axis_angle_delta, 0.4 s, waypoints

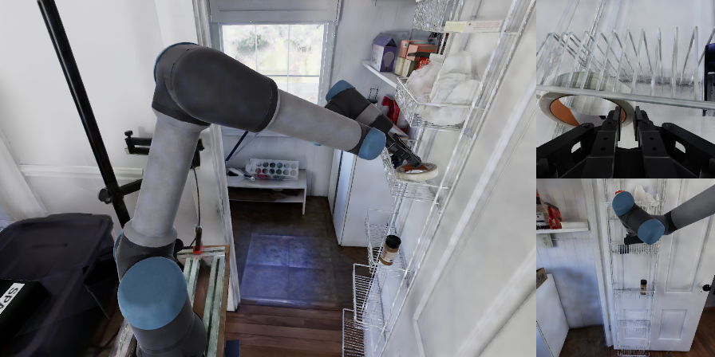R 632 309 308, 69 -50 -53, 48 86 -18, 13. Camera 209 -319 650, 3 85 -53, 100 -3 0

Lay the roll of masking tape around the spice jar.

position: -1.6 1.0 4.6; rotation: -0.61 -0.77 0.20 17.2; gripper: 0.0
